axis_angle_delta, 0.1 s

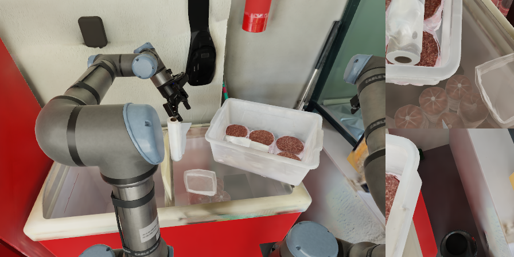R 345 -631 372, 29 -9 -95, -29 -96 0, 88. L 530 11 277, -24 -47 -85, -88 47 -1, 88. Camera -204 62 856, 74 -8 -67, -11 -99 0

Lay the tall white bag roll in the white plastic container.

right position: 0.0 0.0 0.0; rotation: 0.29 0.67 -0.68 0.1
left position: 1.6 8.6 0.1; rotation: -0.90 0.42 0.09 17.4
